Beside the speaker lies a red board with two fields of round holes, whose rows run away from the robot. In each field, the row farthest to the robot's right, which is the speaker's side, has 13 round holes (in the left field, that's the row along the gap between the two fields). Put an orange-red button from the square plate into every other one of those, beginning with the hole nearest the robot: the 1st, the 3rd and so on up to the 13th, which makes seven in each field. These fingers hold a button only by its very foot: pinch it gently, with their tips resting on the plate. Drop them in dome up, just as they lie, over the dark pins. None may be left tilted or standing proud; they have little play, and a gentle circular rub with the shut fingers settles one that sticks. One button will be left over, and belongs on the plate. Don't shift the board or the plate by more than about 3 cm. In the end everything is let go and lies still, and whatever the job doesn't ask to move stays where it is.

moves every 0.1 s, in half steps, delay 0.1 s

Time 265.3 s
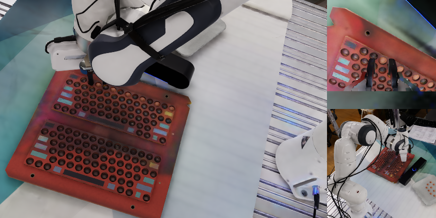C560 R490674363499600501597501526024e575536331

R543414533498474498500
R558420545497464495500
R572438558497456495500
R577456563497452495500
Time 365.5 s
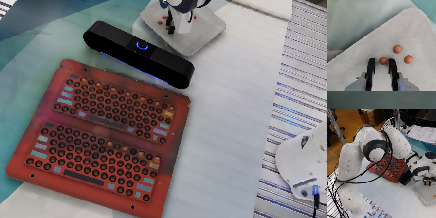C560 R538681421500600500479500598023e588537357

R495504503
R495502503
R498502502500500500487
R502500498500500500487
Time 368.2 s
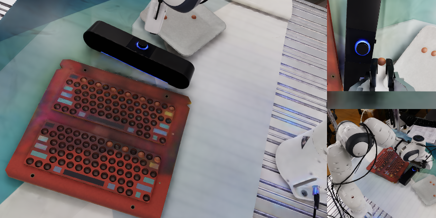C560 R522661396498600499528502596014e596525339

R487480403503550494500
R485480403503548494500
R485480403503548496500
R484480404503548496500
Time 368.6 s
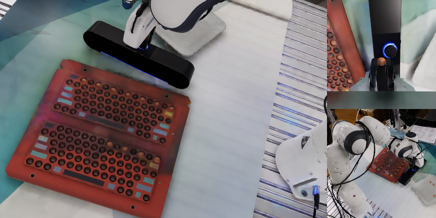C560 R516661382499600499550502587014e595524335

R484480406503550496500
R484482408503550496500
R484482408505548497500
R486482409505548495500
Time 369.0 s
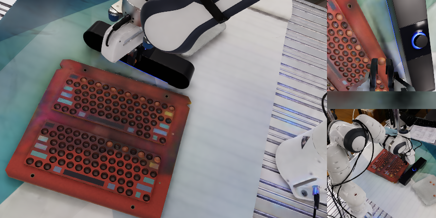C560 R510660368499600498569502572014e594524332

R486482411505548495500
R484482410505550497500
R481482414503550496500
R479482416503548496500
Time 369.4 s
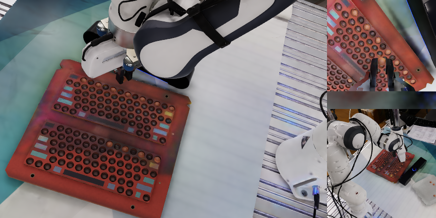C560 R505660353499600498584502554014e593524328

R474484417505548497500
R472490417505546495500
R470496416505544495500
R470512420503536492500
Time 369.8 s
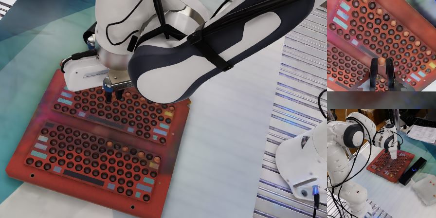C560 R500659339497600498594503534014e591525325

R471524425505530493500
R473540437505522493500
R478548448505516495500
R481544467505510495500
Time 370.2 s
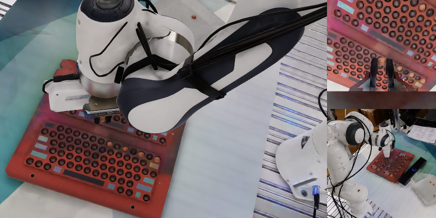C560 R496664327499600498597501523014e586527322

R487544482507506497500
R489538492506504499500
R492534497506504499500
R494528497506504499500
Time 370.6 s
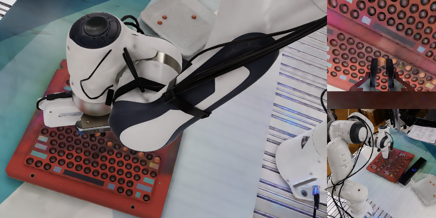C560 R494671324500600498598500522014e580531321

R494522497506504499500
R494516497506504501500
R496508499
R498504500
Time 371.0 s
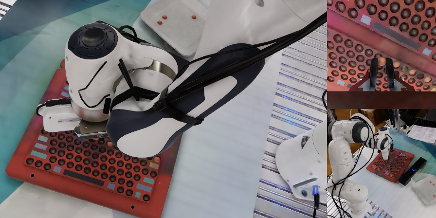C560 R493675324500600498598500521014e577533321

R500502500
R496502501
R490504500
R490502500
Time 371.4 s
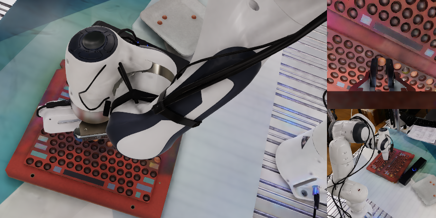C560 R493676324500600498598501521014e576534321

R492500501
R496498501
hold
R500496500
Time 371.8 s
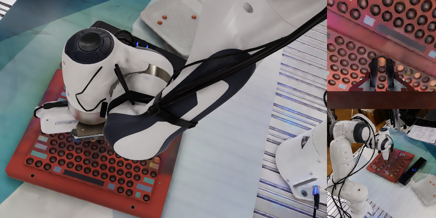C560 R492677324500600499598501521014e575534321

R502496502
R503496505
R503498507
R503498505
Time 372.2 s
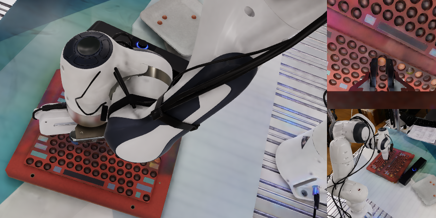C560 R491677324500600500598500520014e575534320

R504498503
R504498501
R504498499
R504498499
R504498499
R504498501
R504498501
R504498501
R504498501
R504498501
R504498501
R502498500
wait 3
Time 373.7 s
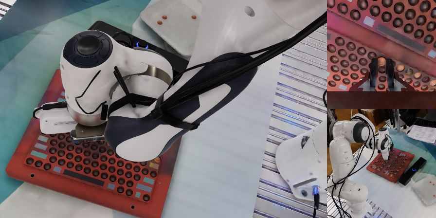C560 R492677324500600500598500520014e575534320

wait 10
R500500500500498500514
R500500500500498500510
hold
hold
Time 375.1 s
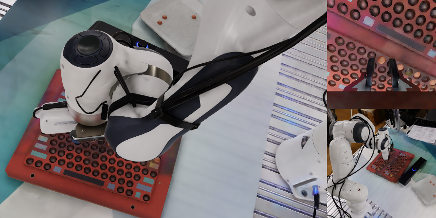C560 R492677324500600500598500520024e576534320

hold
hold
R500488500
R502478500
R507450509
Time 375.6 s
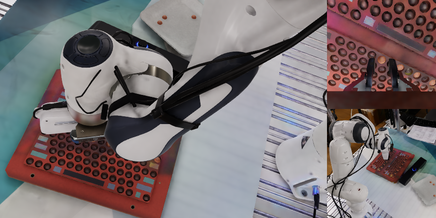C560 R492676324500600500598500521024e577533320

R511428518500496500500
R523418536500490500500
R531416549500484500500
R543432565500476500500
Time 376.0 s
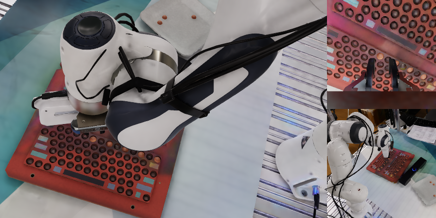C560 R493666328500600500597500525024e583529321

R549448572500470500500
R555466579500464500500
R556478582500460500500
R554488581500458500500
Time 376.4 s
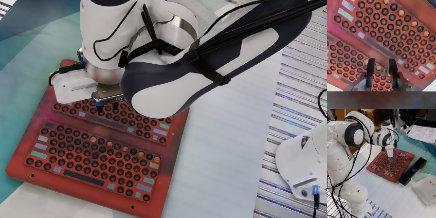C560 R500659339500600500591500541024e591525324

R552494581500458500500
R550496581500458500500
R548498580500456502500
R546498582502456502500
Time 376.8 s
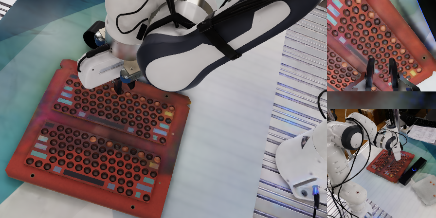C560 R509659352502600499580499560024e596523327

R544496582501456504500
R542496581501456504500
R540496583501456506500
R539496585501456506500
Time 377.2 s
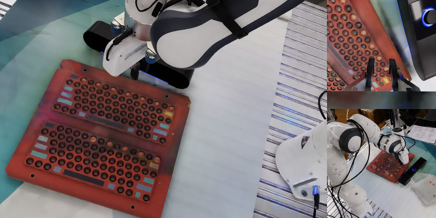C560 R517658364503600499564499577024e599522330

R539498587503456507500
R537498587503458507500
R537498587503458507500
R537498587503456507500
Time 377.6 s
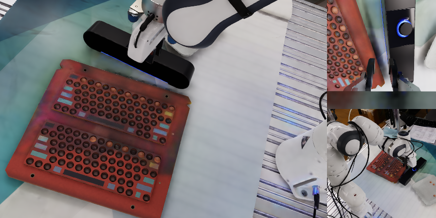C560 R525658377503600499546500589024e602521332

R537498587503456507500
R537498589503456507500
R535498588501458506500
R535498588501458506500
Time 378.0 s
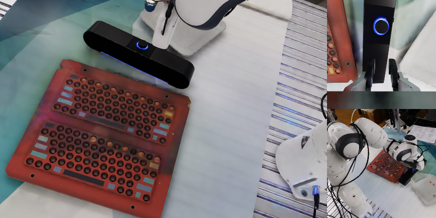C560 R533658389503600499524500597024e604521335

R533498590501458506500
R528498591501458506500
R526498595501458506500
R523500599501458506500
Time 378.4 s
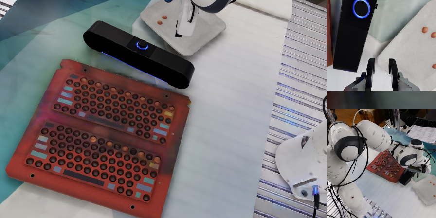C560 R542658401502600499501501600024e605521338

R525504601501458504500
R525508601501460504500
R525512601502462502500
R525518601500466502500
